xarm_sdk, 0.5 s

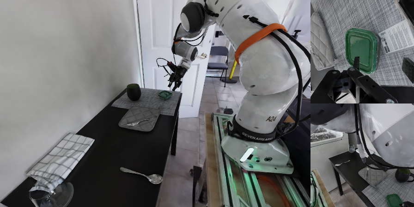R 375 -440 56, 35 62 -71, -34 -62 -71, 66. Camera 212 417 479, 28 -80 -54, -95 -30 -4
arm.set_servo_cartesian([375.4, -439.7, 56.4, -135.0, -0.4, -29.2])
arm.set_gripper_position(676)

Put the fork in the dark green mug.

arm.set_servo_cartesian([389.8, -339.7, 94.6, -142.5, -16.8, -12.3])
arm.set_gripper_position(848)
